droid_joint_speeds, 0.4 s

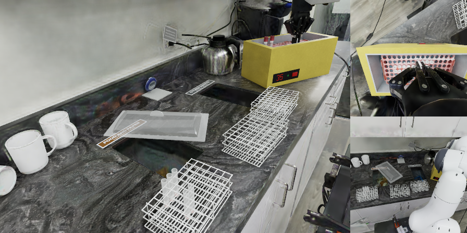R joints -17 22 -22 -99 10 119 -21, 526 -380 165, -1 0 -100, 37 93 0, 12. Camera 105 671 414, 66 -57 -49, -68 -73 -7

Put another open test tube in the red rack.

[0.00, 0.00, 0.00, 0.00, 0.00, 0.00, 0.00, 1.00]
